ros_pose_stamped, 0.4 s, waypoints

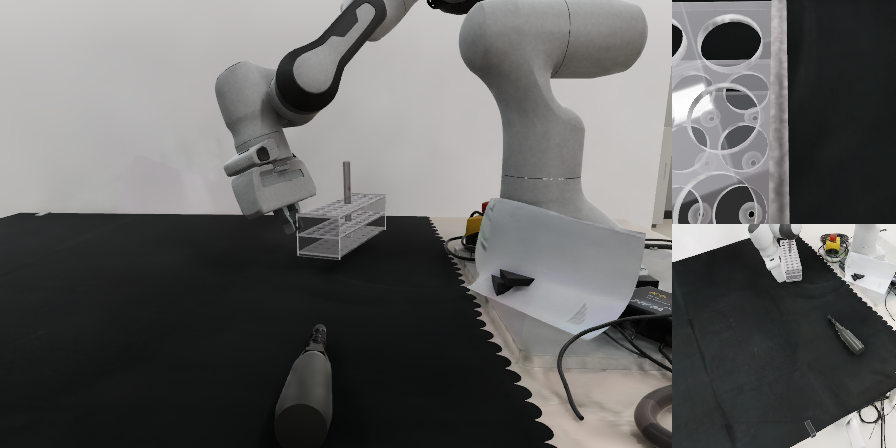R 384 -91 81, -37 12 -92, 35 94 -2, 5. Camera 255 797 272, 6 -98 -21, -100 -6 0
pose: {position: {x: 0.3840, y: -0.0914, z: 0.0813}, orientation: {x: -0.178, y: -0.964, z: -0.025, w: 0.196}}
gripper: {position: 0.0048}

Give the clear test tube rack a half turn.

pose: {position: {x: 0.3887, y: -0.0853, z: 0.0709}, orientation: {x: -0.161, y: -0.968, z: -0.032, w: 0.189}}
gripper: {position: 0.0000}
